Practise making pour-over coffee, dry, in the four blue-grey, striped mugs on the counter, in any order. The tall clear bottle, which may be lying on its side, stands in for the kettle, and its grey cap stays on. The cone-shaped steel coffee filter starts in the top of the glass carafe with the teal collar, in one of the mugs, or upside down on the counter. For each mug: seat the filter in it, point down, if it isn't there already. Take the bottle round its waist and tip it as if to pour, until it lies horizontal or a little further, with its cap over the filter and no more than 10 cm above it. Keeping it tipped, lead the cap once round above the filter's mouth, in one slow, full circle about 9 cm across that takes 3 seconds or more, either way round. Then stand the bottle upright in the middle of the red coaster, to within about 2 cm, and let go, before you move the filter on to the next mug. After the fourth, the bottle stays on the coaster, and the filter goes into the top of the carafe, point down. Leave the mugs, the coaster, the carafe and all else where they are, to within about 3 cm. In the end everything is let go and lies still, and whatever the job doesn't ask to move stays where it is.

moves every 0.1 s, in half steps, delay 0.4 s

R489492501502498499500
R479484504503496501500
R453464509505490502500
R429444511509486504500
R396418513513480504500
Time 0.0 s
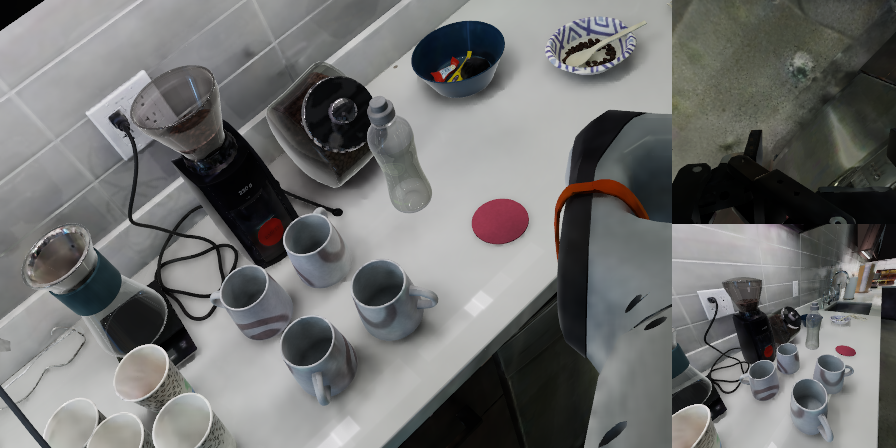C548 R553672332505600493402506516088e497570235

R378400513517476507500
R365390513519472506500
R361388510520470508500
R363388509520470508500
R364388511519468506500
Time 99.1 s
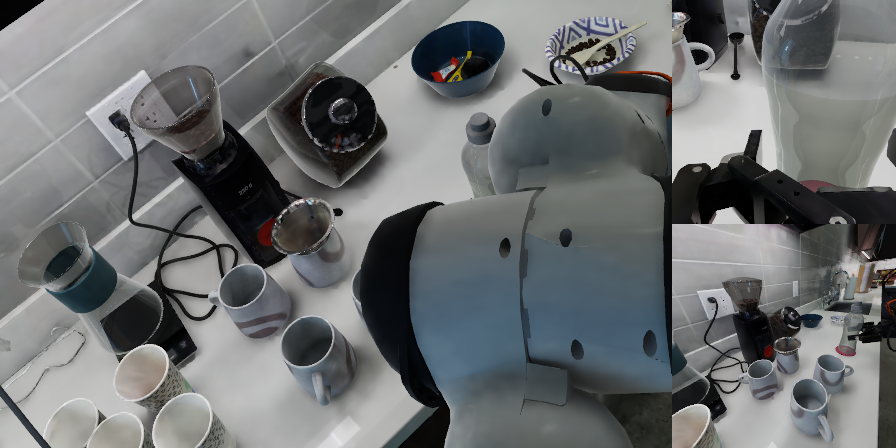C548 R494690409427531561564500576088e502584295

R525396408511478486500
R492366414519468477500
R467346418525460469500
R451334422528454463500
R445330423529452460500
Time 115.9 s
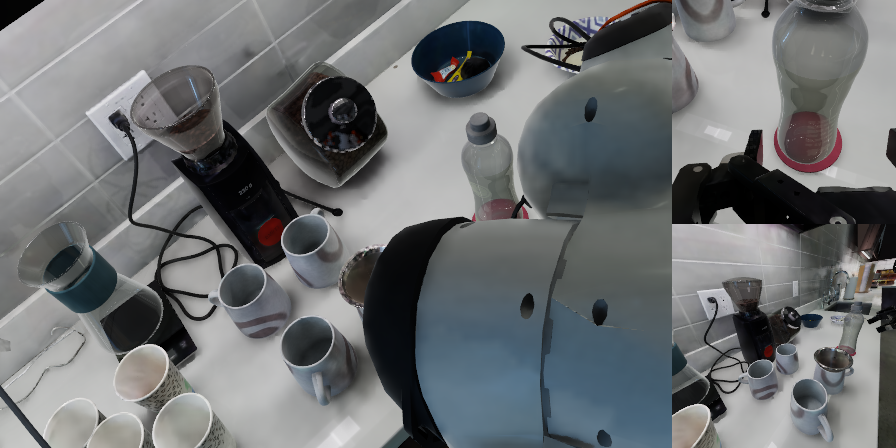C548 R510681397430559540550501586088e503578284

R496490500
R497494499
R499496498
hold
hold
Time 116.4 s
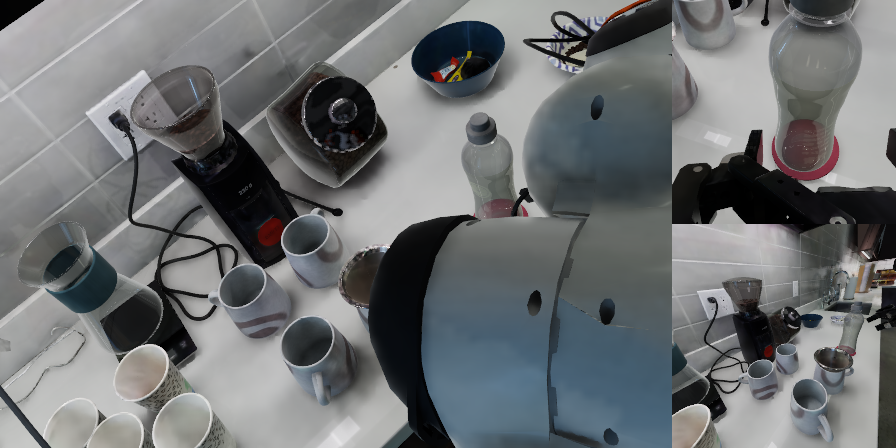C548 R510679398428557540550501587088e504578284

hold
R494502501
R490506503
R480514508
R473524514
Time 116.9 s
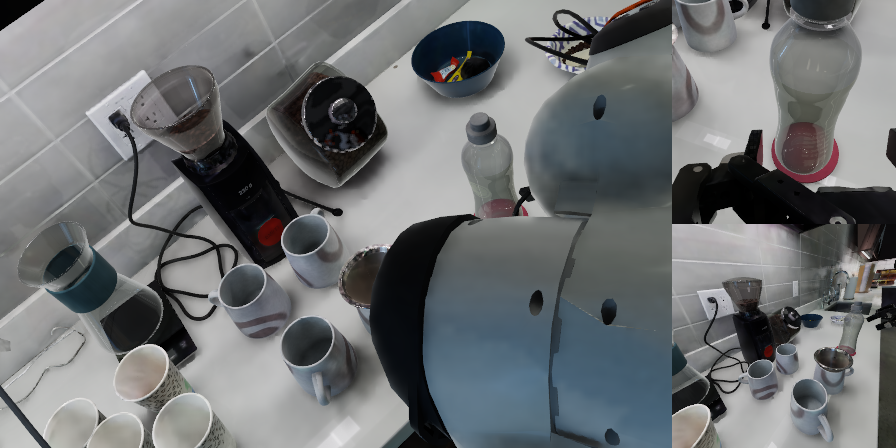C548 R510678398428556541549501587088e504578284

R463538519
R456552525
R468550521497502495500
R471550522497502495500
R473546523499502494500
R474542524499504494500
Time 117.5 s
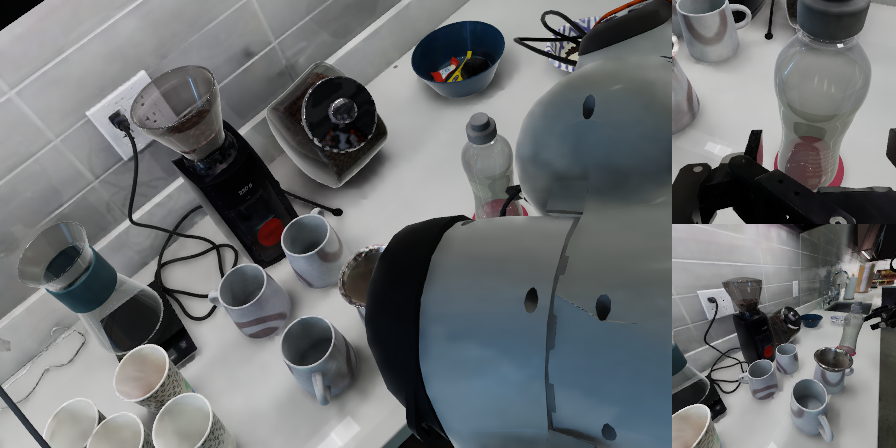C548 R504679400426554541549501587088e504579285

R481538521498504492500
R483536520498502492500
R487532518498502492500
R489530519499502494500
R489530519499502494500
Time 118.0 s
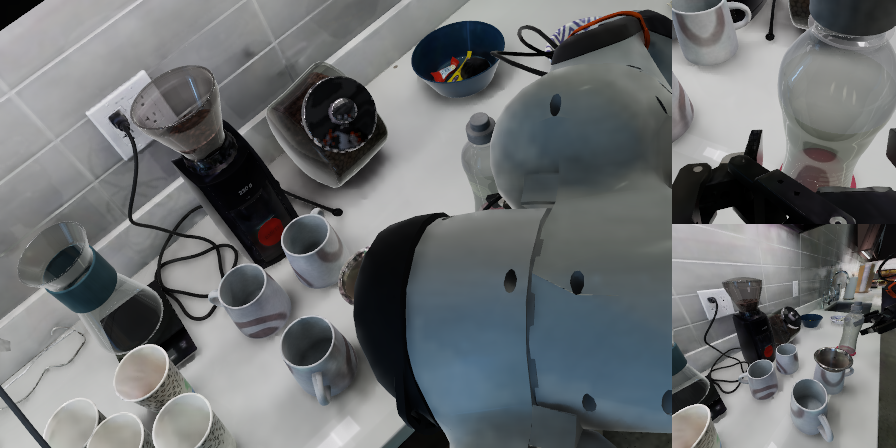C548 R498684403426553541549501587088e502580289

R493530517496502493500
R491530518496502493500
R491530518498502492500
R493526517498504492500
R497524515499502494500
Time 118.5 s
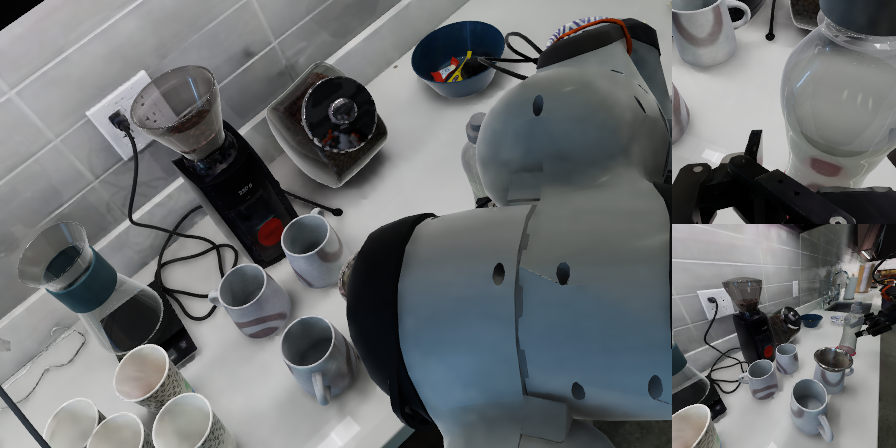C548 R495686404426553541549501587088e500581290

R500522513497502495500
R504520512497502495500
R503520510497502495500
R503518510497502495500
R503516510497502495500
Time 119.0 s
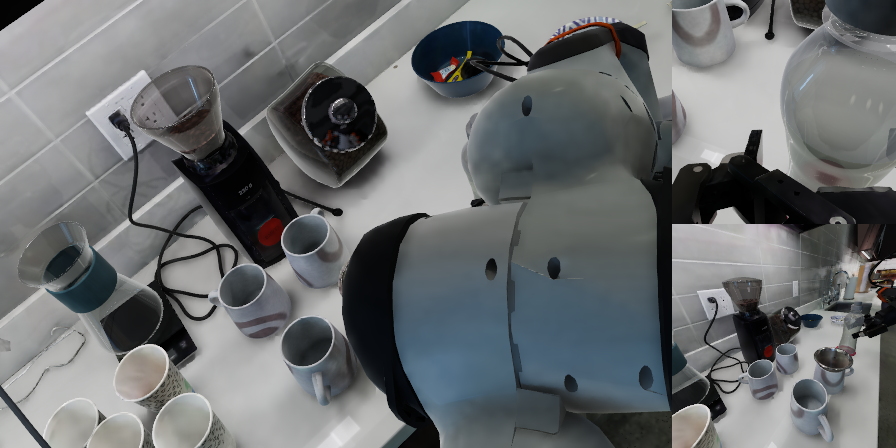C548 R493688405426554541549501587088e500582292

R501512506
R502506504
hold
hold
R502496499
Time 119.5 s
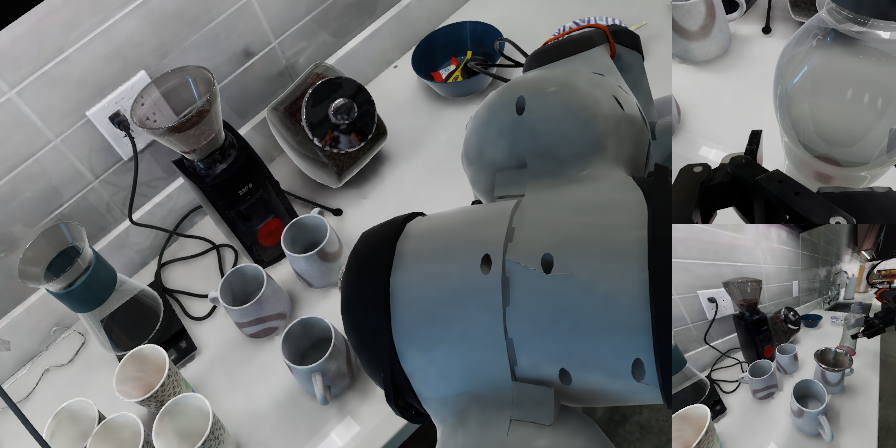C548 R493690407427555541549500587088e499583293

hold
hold
hold
hold
hold
